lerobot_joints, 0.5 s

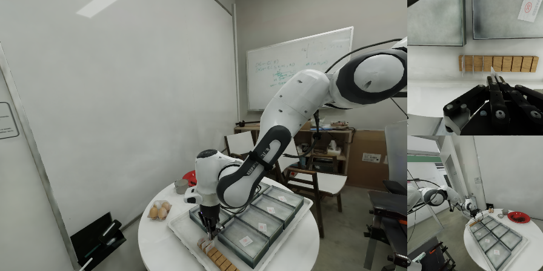R joints 1 62 13 -82 -19 144 -50, 694 153 102, 4 1 -100, -95 30 -4, 2. Camera 400 572 628, 55 -80 -24, -83 -55 -9
{"j1.pos": 1.4, "j2.pos": 62.0, "j3.pos": 12.9, "j4.pos": -81.7, "j5.pos": -19.4, "j6.pos": 143.9, "j7.pos": -49.7, "grip.pos": 2}

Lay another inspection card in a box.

{"j1.pos": 0.1, "j2.pos": 58.6, "j3.pos": 13.7, "j4.pos": -86.2, "j5.pos": -19.6, "j6.pos": 144.1, "j7.pos": -49.6, "grip.pos": 0}
